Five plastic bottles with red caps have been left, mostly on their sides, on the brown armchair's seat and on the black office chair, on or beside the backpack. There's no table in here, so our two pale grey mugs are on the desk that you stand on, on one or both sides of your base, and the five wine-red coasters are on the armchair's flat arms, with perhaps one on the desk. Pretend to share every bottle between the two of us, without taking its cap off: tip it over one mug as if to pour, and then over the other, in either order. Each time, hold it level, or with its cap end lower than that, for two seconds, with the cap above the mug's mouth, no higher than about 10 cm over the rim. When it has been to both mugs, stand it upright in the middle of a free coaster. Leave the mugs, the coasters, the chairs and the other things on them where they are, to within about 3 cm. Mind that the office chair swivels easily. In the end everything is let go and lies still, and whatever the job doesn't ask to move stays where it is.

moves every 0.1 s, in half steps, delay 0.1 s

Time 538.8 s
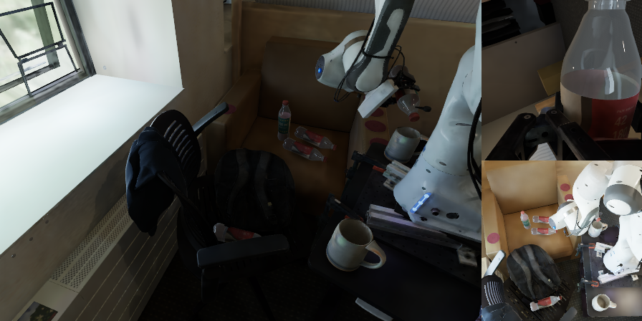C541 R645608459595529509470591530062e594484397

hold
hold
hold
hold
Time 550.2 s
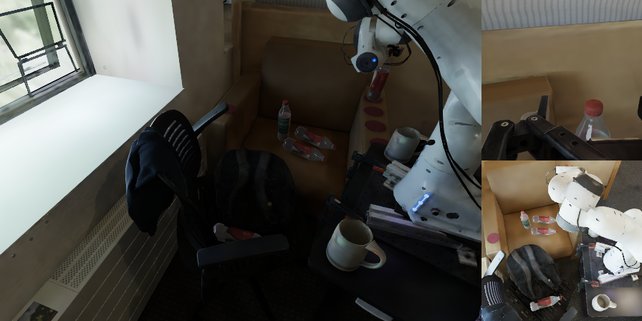C541 R652594548552509585585505447089e570517419

R332716447499512558500e484534507
R382658457500512544500e490528508
R371672437498516548500e488530509
R354690408494522554500e486534509
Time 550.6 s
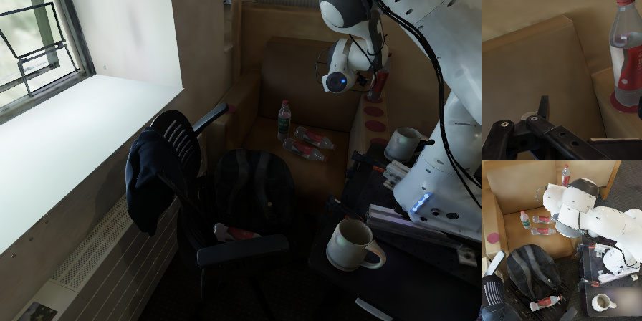C541 R624625540549526583579528445089e566521418

R389656423496520542500e490530510
R355678388490524548500e486534505
R331692351486532555500e482538503
R377654377488528543500e488532507
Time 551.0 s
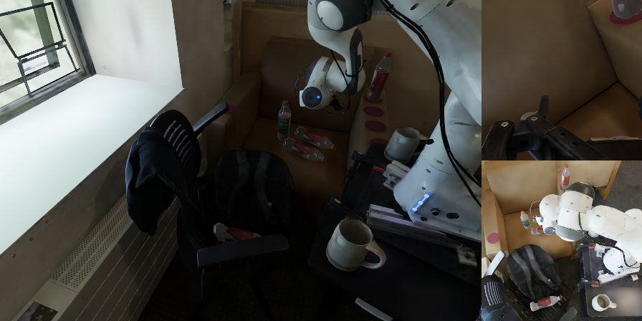C541 R599649526546542578565544438089e564523417

R349666336482532547500e484536501
R333668295478540551500e482538499
R381636333480536539500e486534503
R357636294474540539500e482536497
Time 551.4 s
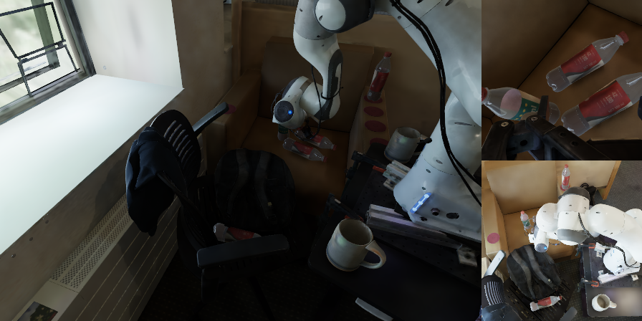C541 R570671501541562567542553426089e562526416

R347628258470546541500e482536495
R392604306473538529500e486534501
R376596271469542529500e482534495
R375580245463546528500e482534495
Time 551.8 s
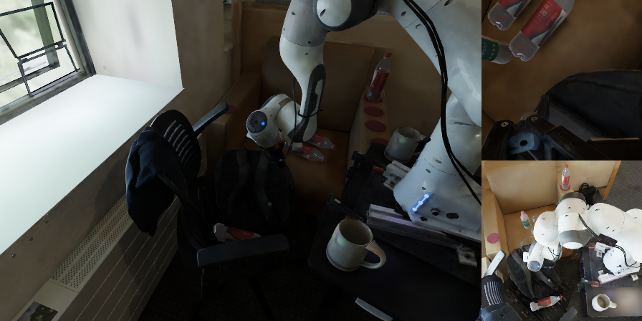C541 R543685470534579552518548414089e559527413

R415568297469538519500e486532501
R406554274465540518500e484532497
R410540262461544514500e486530497
R401526238457546514500e486530495
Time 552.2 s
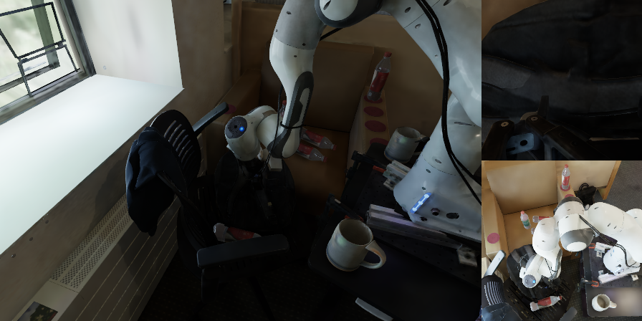C541 R521689438527590533496535406089e558527411

R440524304466534505500e488530499
R456516320468532501500e488528499
R471514339470530499500e490528502
R477512349470528497500e490528504
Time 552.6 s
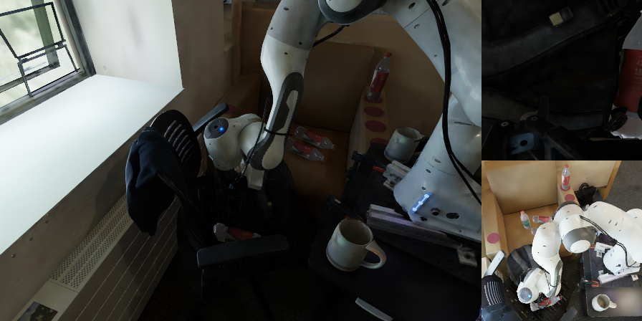C541 R504686408521597514480518404089e556527408

R493516378476522495500e490528504
R513524421482516491500e492528506
R528532455487512489500
R537538470489510488500
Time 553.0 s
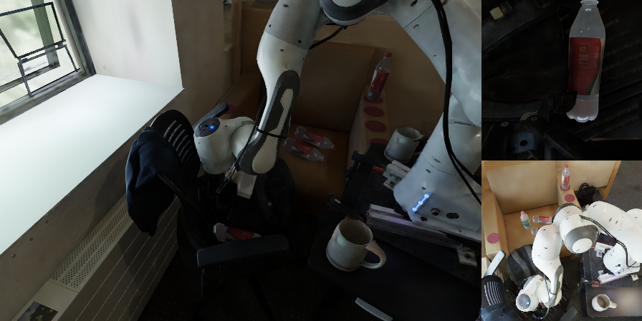C541 R497683394518598505473509404089e556527408

R539538474491510488500
R539538472491508488500
R537536468491508488500
R533532473494506490500
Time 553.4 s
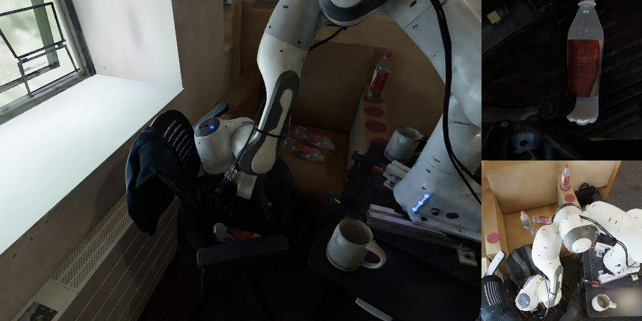C541 R499684393520598503471508405089e556528408

R521522481496504492500
R510510494
hold
R496494504
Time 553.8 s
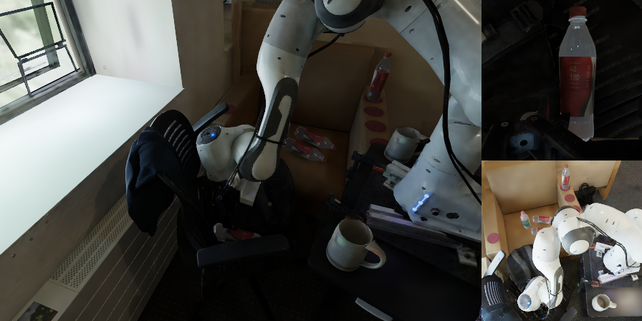C541 R502689390524597499469507405089e555531409

R498494504
R500494502
R502496502
R502496502
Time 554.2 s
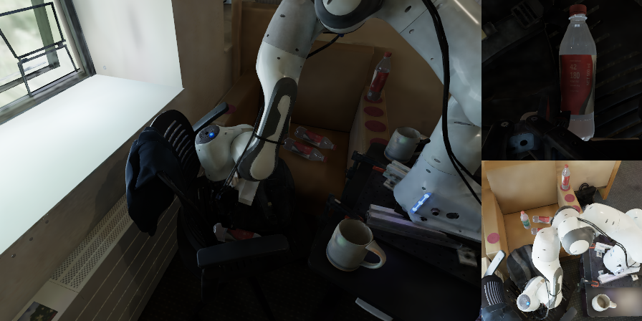C541 R502688390524597500469507405089e555531409

R502496502
R502496502
R502496502
R502496502
R514506495502498498484
R524516491504498496484
R539538484508498496487
R551560480512498493500
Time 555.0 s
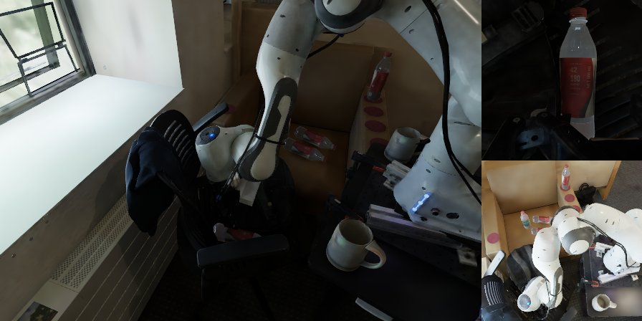C541 R503688390524597500469507405076e555531409

R549570480514498495500
R535580484512498497500
R522578493508500502500
R510574502506500506500
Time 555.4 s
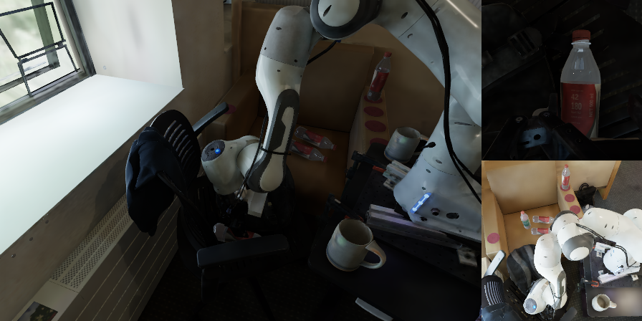C541 R511695387530595503470512405073e552534405

R502568506504500508500
R498562506504500508500
R494552504504500506500
R492546502504500506500
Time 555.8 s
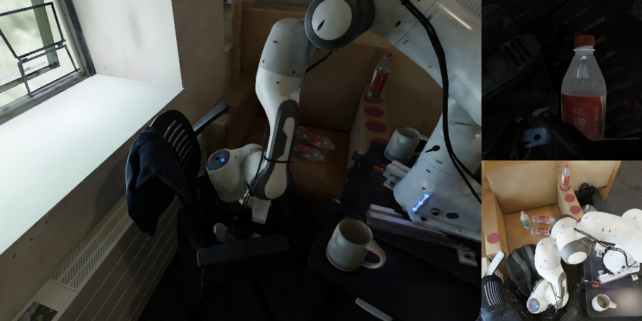C541 R515702387530595503470513406073e551539405

R490544502504498506500
R490542502504498508500
R492544502504498508500
R494544502504498508500
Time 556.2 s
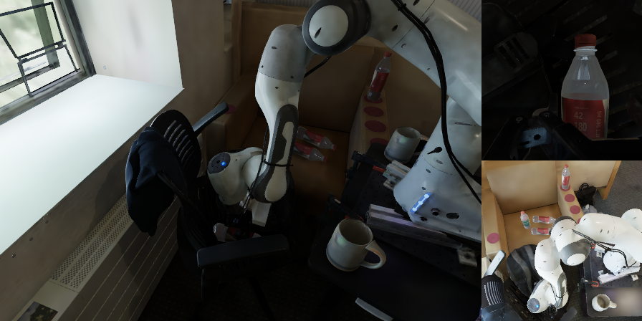C541 R515705387530595503470513406073e550542405

R494538500504498506500
R492532500504498506500
R488526501506498506500
R488524501506498506500
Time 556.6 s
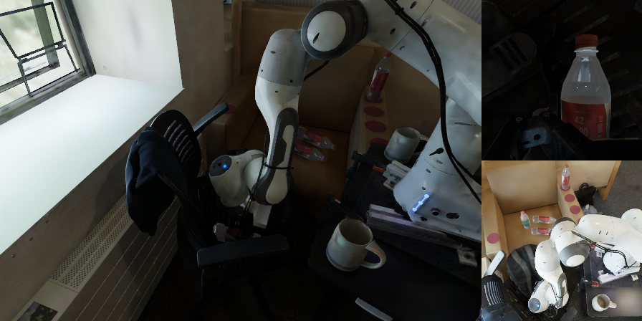C541 R515708387530595503470513405073e550544405

R490522502506498506500
R492522502504500506500
R494520500504500506500
R496516500
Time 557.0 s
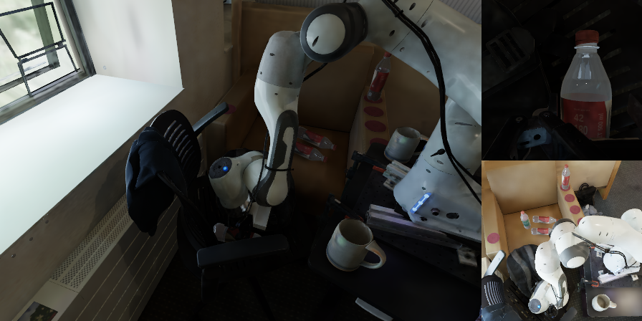C541 R515709387529596505470514406073e549545404

R496508500
hold
R498498500
R498496502
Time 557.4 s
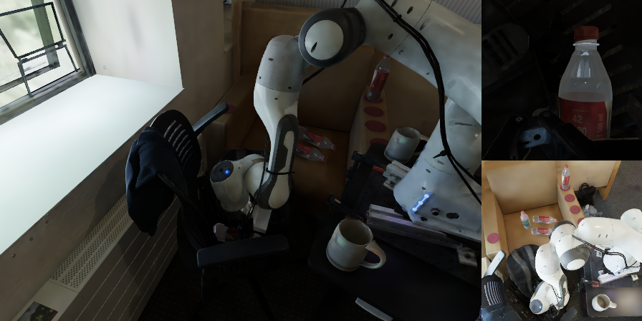C541 R514711387528596506470514406073e548547403

hold
R502496500
R502496500
R502496500
R502496500
R502496500
R502496500
R504504500
R506512500
R510526500
R514538499
R512538497
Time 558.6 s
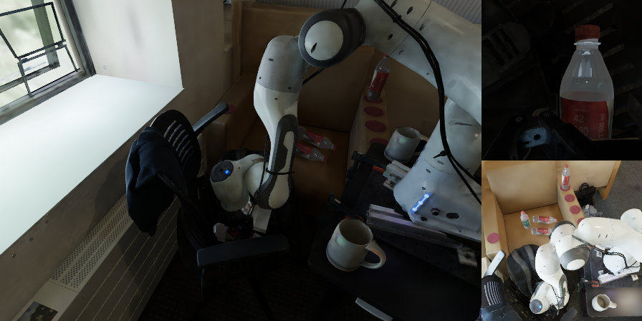C541 R515712388528596506470515406073e548547403

R508540498
R502538498
R498536500
R496532500
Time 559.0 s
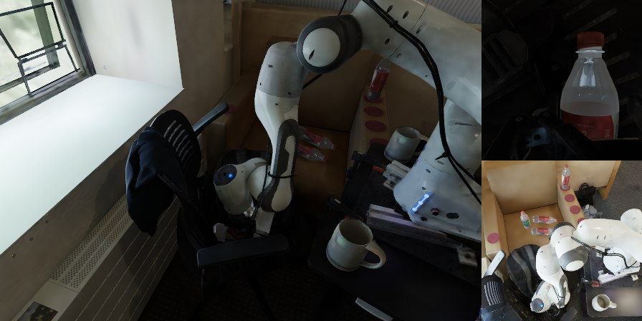C541 R517715388528596505470514406073e548550403

R498530500
R498530500
R498528502
R498528504
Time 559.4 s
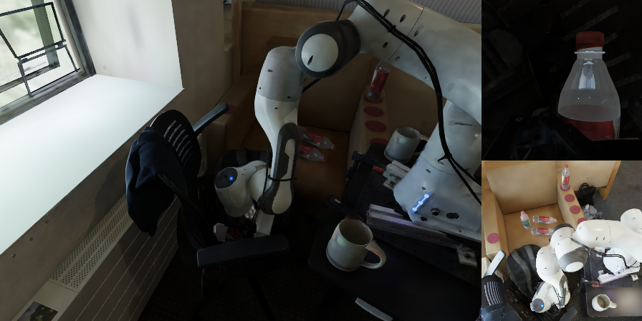C541 R517718387528596505470514406073e548552403

R498526504
R498522506
R498518506
R496514506
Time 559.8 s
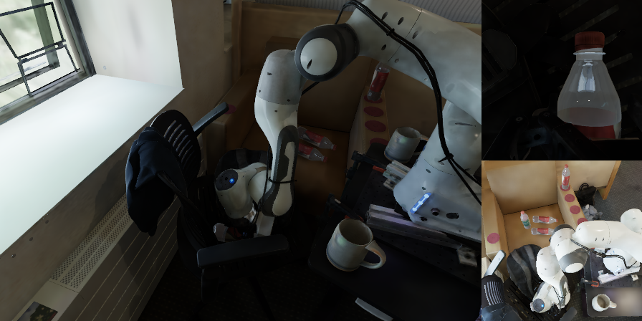C541 R518719387528596505470513406073e548554403

R496514506
R496512506
R498510506
R498508506
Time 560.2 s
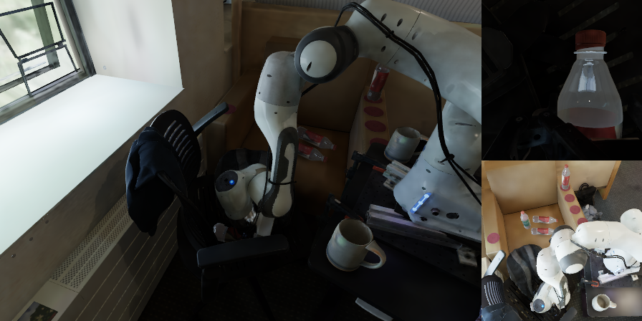C541 R517720387528596505470514406073e548555402

R500504506
R500500504
R500498504
R500496504
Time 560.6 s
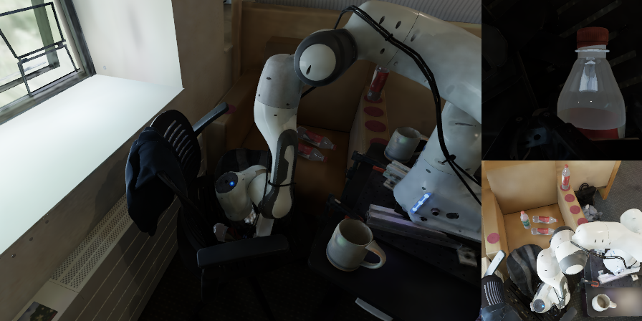C541 R517722387527596506470514406073e547556402

R500496504
R500496504
R500496504
R500496504
R500496502
R500496502
R500496502
R500496502
R500496502500500500460
R500496502500500500460
R502496500500500500460
R502496492498500498460
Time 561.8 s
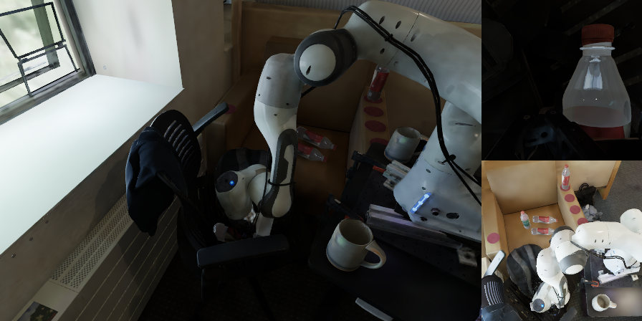C541 R517722389527596506470515406063e548556402

R502496492498500498460
R502496492498500498460
R502496492
R502496492
R502496492
R502496492
R502494492496494500490
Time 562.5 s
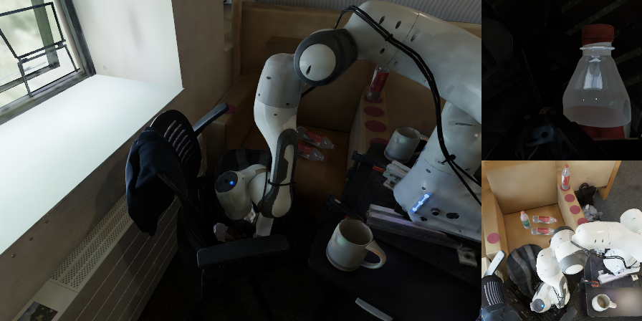C541 R517722389527596506470515406063e548556402

R502494492496490500490
R502484492492480502490
R502476492488472503490
R502434492478474505490
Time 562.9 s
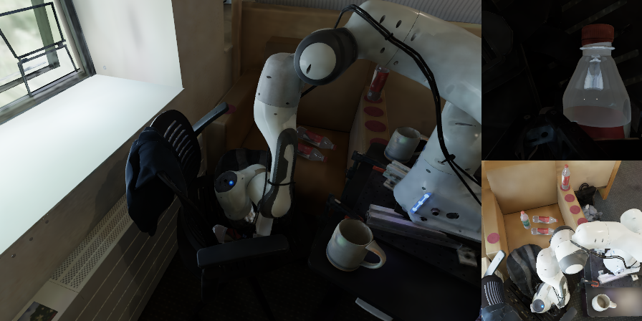C541 R516721388527596506474513404063e548556402

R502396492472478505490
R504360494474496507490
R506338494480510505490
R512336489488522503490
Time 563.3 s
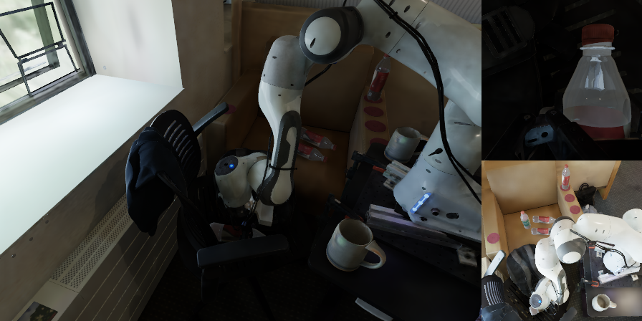C541 R514709387524597497483501401063e552546410

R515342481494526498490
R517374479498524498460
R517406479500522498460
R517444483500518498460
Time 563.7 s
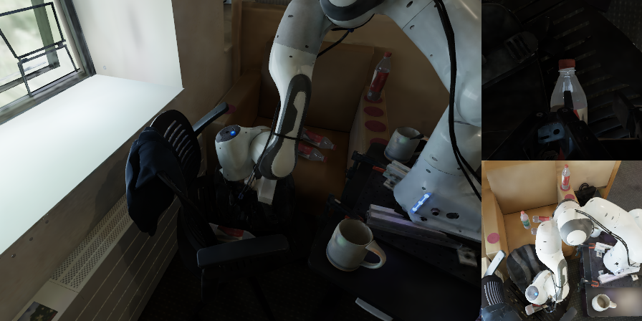C541 R513689386522597491475496403046e559530415

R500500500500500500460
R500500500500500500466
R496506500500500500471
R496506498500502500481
